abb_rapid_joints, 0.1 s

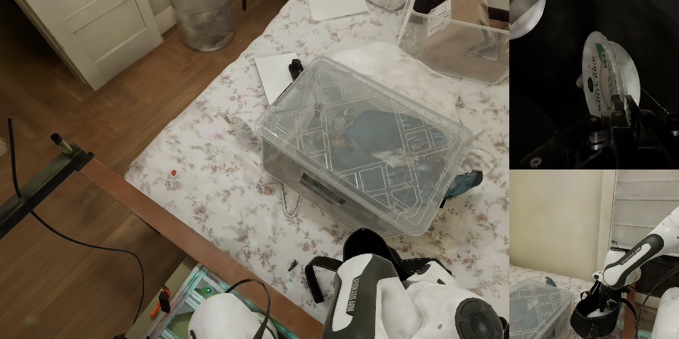R joints -16 -27 -28 -171 -11 150 -62, 271 -187 204, 13 5 -99, -51 86 -3, 8. Camera 84 53 965, 35 24 -91, 57 -82 0
MoveAbsJ [-15.6,-27.2,-28.0,-171.1,-10.7,149.8,-62.3], vmax, fine, tool0;
g_MoveTo 7.6;

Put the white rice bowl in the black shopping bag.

MoveAbsJ [-15.4,-16.4,-26.0,-172.4,-11.7,162.1,-58.1], vmax, fine, tool0;
g_MoveTo 0.0;
